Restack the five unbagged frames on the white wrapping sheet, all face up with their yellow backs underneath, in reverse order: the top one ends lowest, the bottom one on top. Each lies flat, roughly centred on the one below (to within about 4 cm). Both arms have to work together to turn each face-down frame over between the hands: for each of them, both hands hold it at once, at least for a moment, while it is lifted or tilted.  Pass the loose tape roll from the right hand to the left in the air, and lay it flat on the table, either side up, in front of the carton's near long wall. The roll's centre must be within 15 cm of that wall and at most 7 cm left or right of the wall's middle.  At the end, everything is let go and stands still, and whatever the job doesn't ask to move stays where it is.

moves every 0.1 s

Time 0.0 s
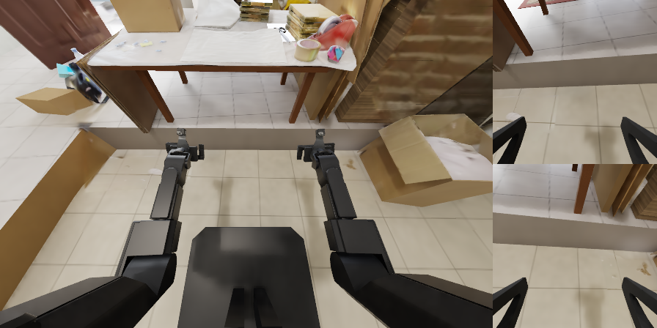C560 R576626352510553584599483498099e582603233 L435625350489551585599513505099e433604231

R497497485497500501460 L503497486497500499460
R491494472493500503460 L504496470492500499460
R489490464493500503465 L507490462493501498465
R492490477497500503485 L505491474497501499485
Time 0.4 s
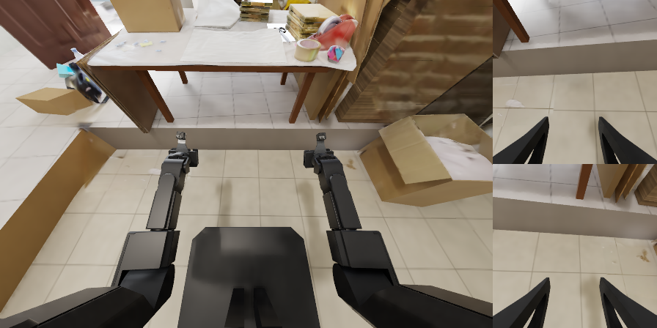C560 R575625341510561579599484499050e582604226 L438625340490559580599512504050e433604225

R492488479498500503500 L503489476497500499500
R491490471495500503500 L504490469493500499500
R489490463494500503500 L506489462493500498500
R491492475496500503500 L505491474497500498500
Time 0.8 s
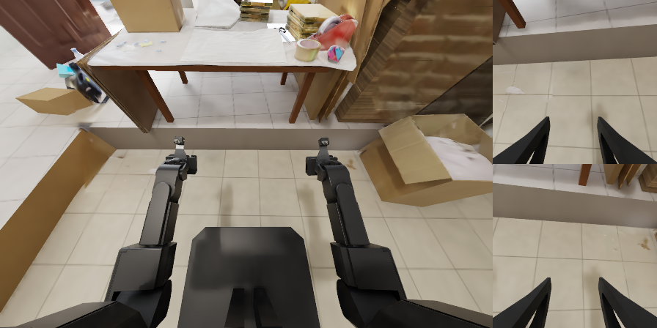C560 R573623330509568573599486500049e582603218 L440623329491567574599511502049e434604217

R490489478497500504500 L505490476497500498500
R490490471494500504500 L507491469493500498500
R489489464494500504500 L508490462493500497500
R491492476497500503500 L506491474497500498500
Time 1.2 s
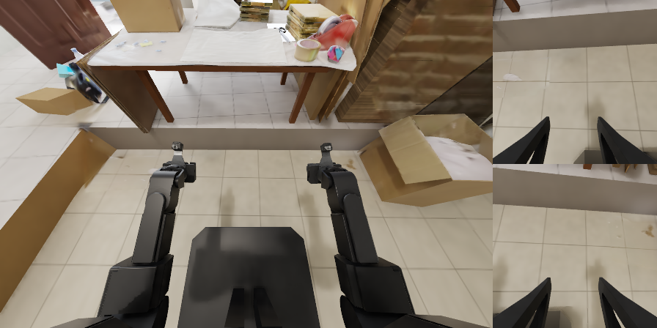C560 R570620318507574566599489501049e581603211 L442621318493574567600508501049e434603210

R491490478497501503500 L505490475496499498500
R490491471494501504500 L506491468493499498500
R488490464494500504500 L508489463494500498500
R492492475496500503500 L506492474496500498500
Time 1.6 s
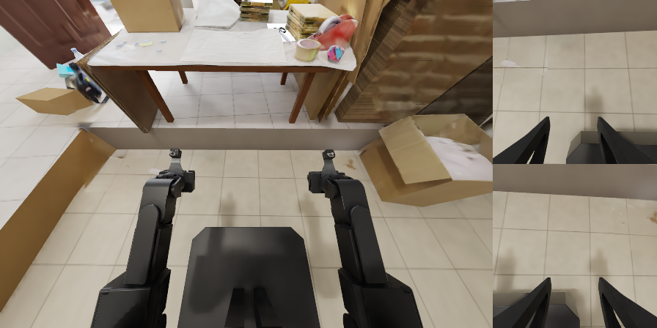C560 R567618307506580559600492502049e580602204 L445618306494580560600506501049e435602202

R492490477496501503500 L506491475496500498500
R491490471494501504500 L507490468493500497500
R488489464494500504500 L509489461493500497500
R492492477497500503500 L505491476497499498500
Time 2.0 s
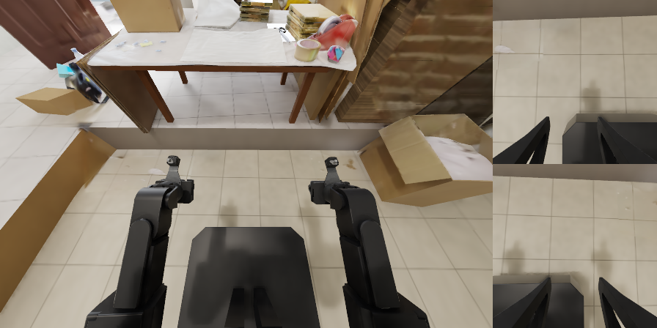C560 R565616295504586552600495502049e579600197 L447616295497585553600503501049e436601196

R492483477497501503500 L506484475496499498500
R490476469493501503500 L507477466492500498500
R489479470496500503500 L507479468495500498500
R493473487e527490502 L505473484
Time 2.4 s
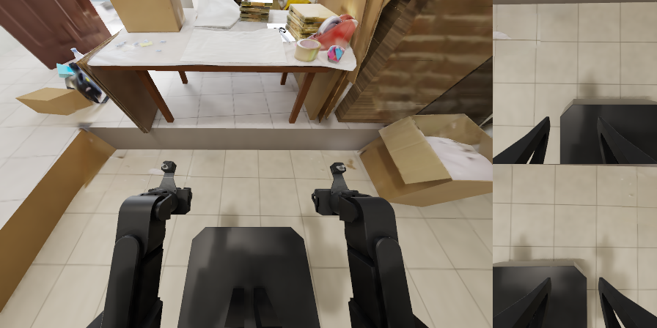C560 R563609284502590544600498499049e579598193 L449610284498590544600501501049e436599192

R494482487498500502500e540484505 L504482485498500499500e477487498
R495484494500495499500 L503485491e476484499
R494489498500496500500e499489499 L501489494499506503500e484484498
R492489500e485492497 L499490495
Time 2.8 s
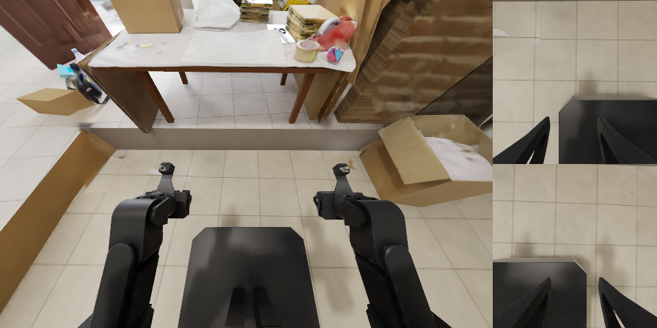C560 R562606282501590544600498502049e590595195 L450607282499590544600500501049e431597192

R496488500 L500488498
R499488499 L500488498
R499487499 L500487498
R497485499500496499500e536478517 L501485496500504502500e468480509
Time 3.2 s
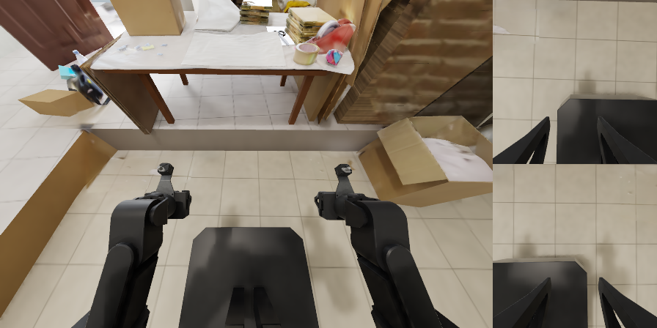C559 R558611282502590543600499497049e589599196 L446612283500590543600498503049e422601194

R495487499 L501486497499501501500e479481506
R496485502500496499500 L500486497499504502500
R495485502e500488506 L500485500
R495485503e499489506 L500485499
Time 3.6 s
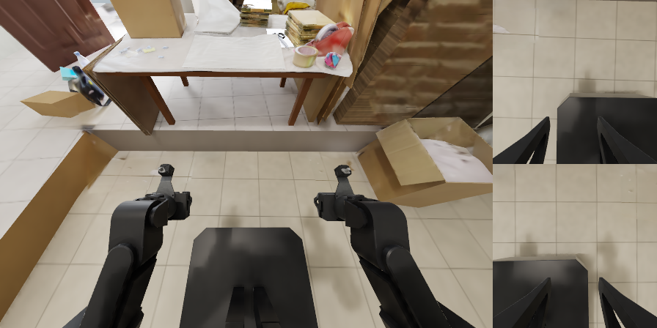C560 R562609279502590543600499498049e597594196 L451610280501590543600499501049e421598194

R495485503 L499486500
R496486502 L499485500
R496485502 L500485499
R496483501 L499484498
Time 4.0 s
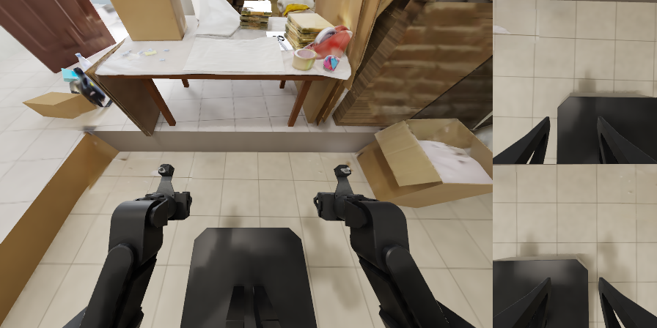C560 R565612282502590543600499498049e601598200 L453613283501590543600499501049e423601197

R496486501e531478525 L500486498e471480514
R495487501e530478525 L500487498e471480514
R497486503501493496500e514483514 L499486501501506504500e484483508
R493488501 L502487499
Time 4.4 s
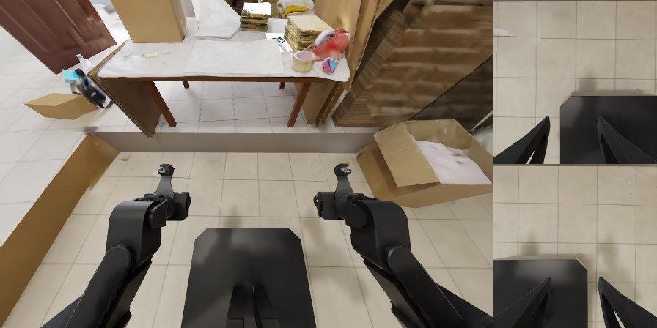C560 R560609281501590543600499500049e605592204 L449611281500591542600500500049e412596198

R497487501 L501487499
R498487501 L500486499
R498486500 L500486499
R499483500501500501500 L499483499
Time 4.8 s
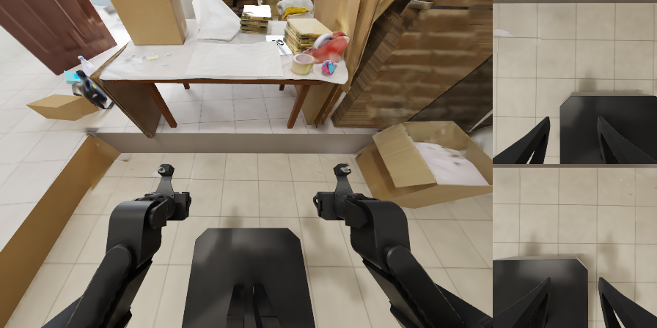C559 R564606284501590543600499500049e611589209 L453608283500590543600500501049e416593200

R498486501e526476527 L500486499e474480519
R498488500e525477526 L500487499e475480518
R498486504501494497500 L499487500500506504500e484482510
R495489502e492493497 L500489499e504488495
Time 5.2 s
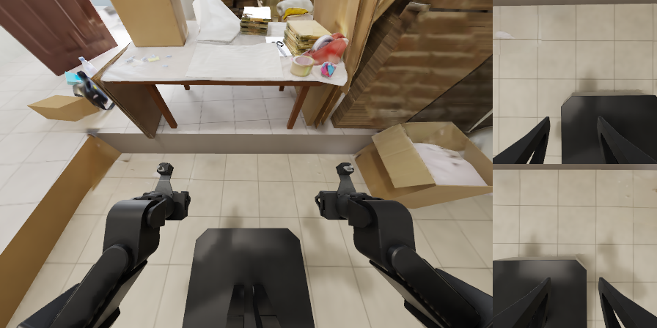C560 R559604283501590543600499500049e611584214 L448605283501590543600500499049e403590205

R494488500e491491495 L501488499e507488495
R497486499e494488496 L499485499e501483497
R500484500e507482509 L498484498e490481506
R500481500500500501500e520473524 L498482498500500500500e475474519
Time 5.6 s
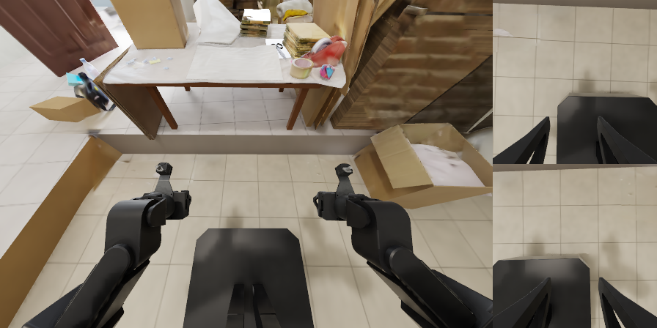C560 R565606279500591542600501498049e618586211 L455607280502590543600497503049e411591203

R498483500 L500485498
R498485504501497498500 L497486501500503504500
R495490501e496490501 L502488499e500486500
R495490500e492491495 L500488498e503486495
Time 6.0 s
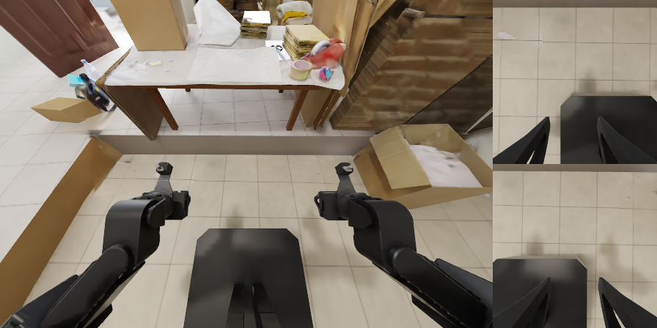C560 R560605280500590544600500501049e618583218 L450607280500590543600500500049e400589208

R498487501e495488497 L500486499e503485496
R499486500e497486498 L498486499e501484497
R499486500e497486498 L498484499e500483499
R499487500e500486502 L498488498e499485499
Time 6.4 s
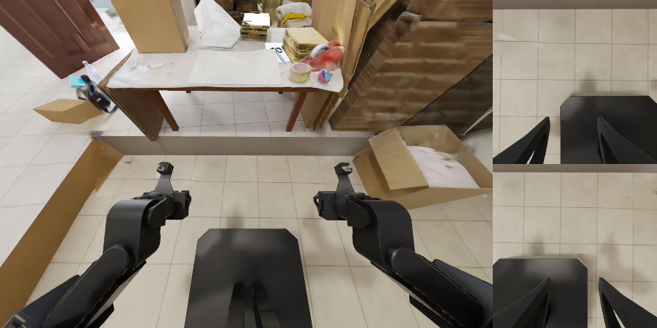C560 R561603284500590543600500500049e619581222 L451604285501590544600499500049e402587212

R496484504502499501500e498489505 L498483503501501500500e497485502
R495483505 L499483503
R496485505e496489502 L500485502e501486498
R497487502e496488499 L500486499e504486493
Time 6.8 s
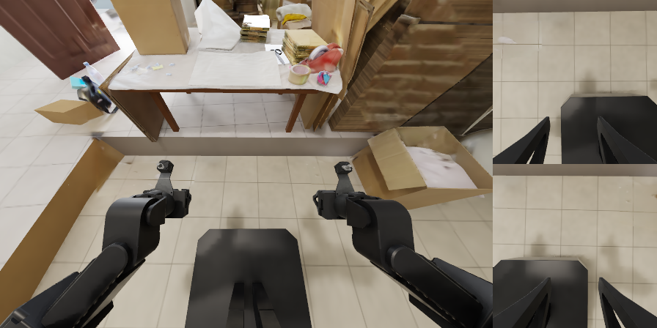C560 R560608283499589545600500502049e618587221 L451609283501589545600500499049e401592211

R498484501e501486506 L497483499e493482505
R495480506503499501500e498488509 L500480501501501499500e491481509
R493481505502498501500 L501481502501503501500
R496483505e496490503 L498482503502503502500e499485499
